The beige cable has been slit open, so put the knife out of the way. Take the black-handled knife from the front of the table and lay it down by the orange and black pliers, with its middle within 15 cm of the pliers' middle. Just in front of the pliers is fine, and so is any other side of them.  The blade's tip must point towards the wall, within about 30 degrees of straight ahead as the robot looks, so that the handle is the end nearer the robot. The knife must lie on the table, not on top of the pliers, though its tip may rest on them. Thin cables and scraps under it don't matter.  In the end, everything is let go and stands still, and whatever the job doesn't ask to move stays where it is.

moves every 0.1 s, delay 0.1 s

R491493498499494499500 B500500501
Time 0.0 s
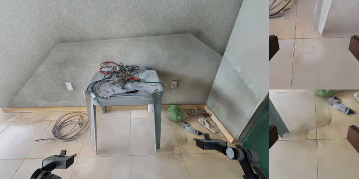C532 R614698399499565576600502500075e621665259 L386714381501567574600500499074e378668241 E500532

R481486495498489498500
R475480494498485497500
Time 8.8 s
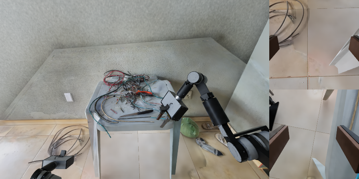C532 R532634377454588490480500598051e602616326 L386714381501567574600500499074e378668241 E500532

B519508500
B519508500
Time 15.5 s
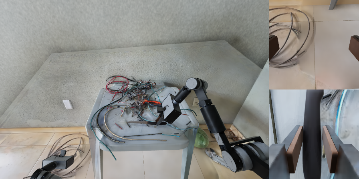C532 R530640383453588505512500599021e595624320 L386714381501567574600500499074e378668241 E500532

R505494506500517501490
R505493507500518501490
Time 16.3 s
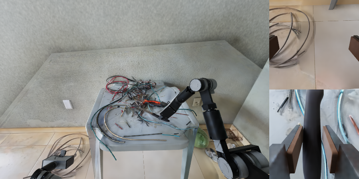C532 R535635390463588530562500578020e591628316 L386714381501567574600500499074e378668241 E500532

R506494507500518500490e487500496
R506494507500518500490e486499497
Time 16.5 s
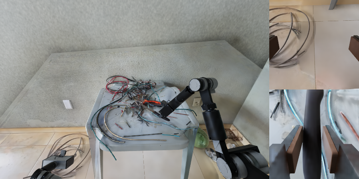C532 R537634392468588534573500569020e589628315 L386714381501567574600500499074e378668241 E500532

R505494507500518501490
R506494507500518501490
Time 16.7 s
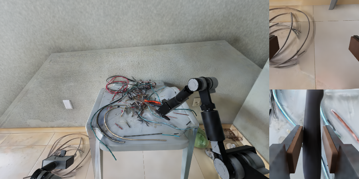C532 R538633393473588539582500558020e586628315 L386714381501567574600500499074e378668241 E500532

R506494507500517500490
R505494507500517500490
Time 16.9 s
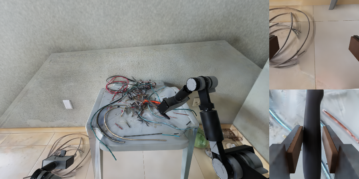C532 R540631395478588542589500546020e584627315 L386714381501567574600500499074e378668241 E500532

R505494507500518500490
R506494507500518500490
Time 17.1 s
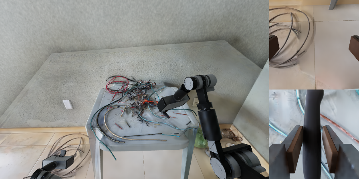C532 R541630396484588545594500533020e582626315 L386714381501567574600500499074e378668241 E500532

R506494507500518500490
R505494506500516500490
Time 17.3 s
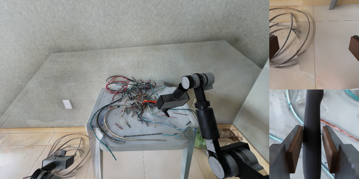C532 R543629398491588546598500519020e580624315 L386714381501567574600500499074e378668241 E500532

R504495506500514500490
R502497503500508500490
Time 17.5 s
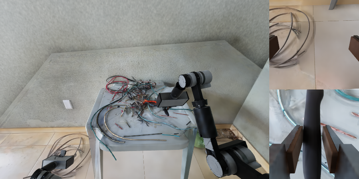C532 R544628399496588547600500507020e578623316 L386714381501567574600500499074e378668241 E500532

Re503498503
Re505500502
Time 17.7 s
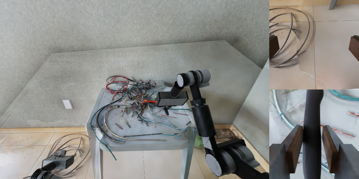C532 R544627400498588547600500503020e577622316 L386714381501567574600500499074e378668241 E500532

hold
hold
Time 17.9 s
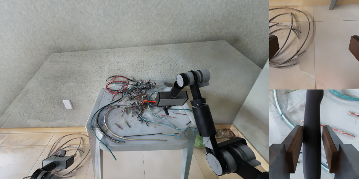C532 R544627400498588547600500503020e578622317 L386714381501567574600500499074e378668241 E500532

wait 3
R508517510500501500490e506507497
R523548526500504500490e516519492
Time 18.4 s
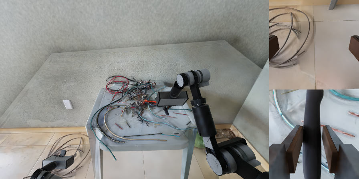C532 R545629401498588547600500503020e579622316 L386714381501567574600500499074e378668241 E500532

R527555525499505500490e517521490
R514529510499503500490e509511495
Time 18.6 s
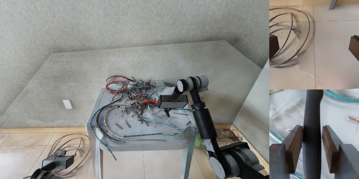C532 R550639407500588548600500500020e582626315 L386714381501567574600500499074e378668241 E500532

R503507501
hold
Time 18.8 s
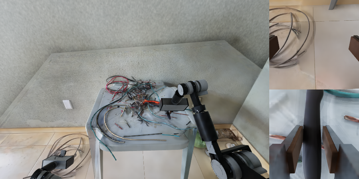C532 R552644408501588547600500498020e584628314 L386714381501567574600500499074e378668241 E500532

hold
hold
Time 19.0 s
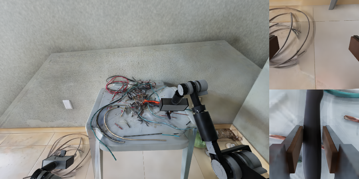C532 R552644408501588547600500498020e584628314 L386714381501567574600500499074e378668241 E500532

R500501500
R500502500
R500502500
R500503500
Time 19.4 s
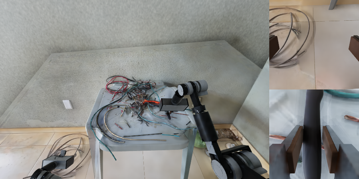C532 R552644408501588547600500498020e584628314 L386714381501567574600500499074e378668241 E500532

R500503500
R500503500
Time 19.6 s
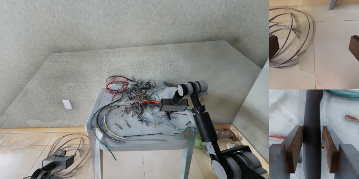C532 R552645408501588547600500498020e584628314 L386714381501567574600500499074e378668241 E500532

R500503500
R500503500
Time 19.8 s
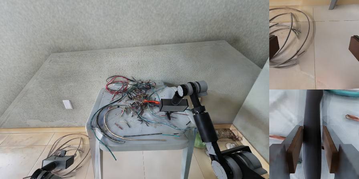C532 R552645408501588547600500498020e584629314 L386714381501567574600500499074e378668241 E500532

R500500500
R500500500
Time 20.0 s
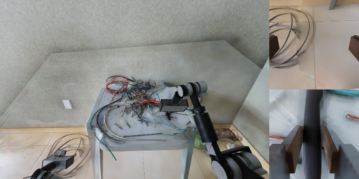C532 R552645408501588547600500498020e584629313 L386714381501567574600500499074e378668241 E500532

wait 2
R500500500500500500515
R500500500500500500515
R500501500500500500508
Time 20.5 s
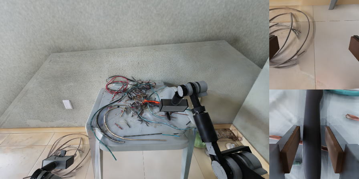C532 R552645408501588547600500498031e584629313 L386714381501567574600500499074e378668241 E500532

hold
hold
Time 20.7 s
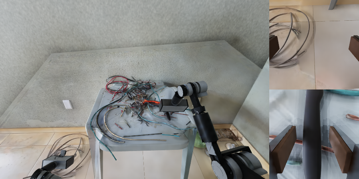C532 R552645408501588547600500498035e584629314 L386714381501567574600500499074e378668241 E500532

hold
R501487497
R503474493
R508465490501500500516
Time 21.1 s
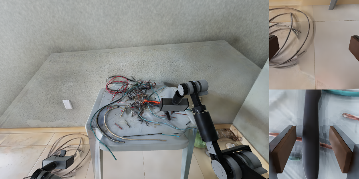C532 R553642407501588547600500498035e584628314 L386714381501567574600500499074e378668241 E500532

R513461486501500500516
R519463484500500500519
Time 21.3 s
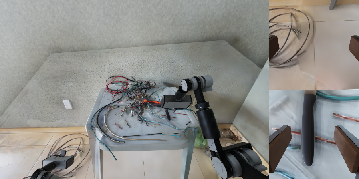C532 R555634404501588547600500498048e584625316 L386714381501567574600500499074e378668241 E500532

R523466483500500500514
R523472485501500500514
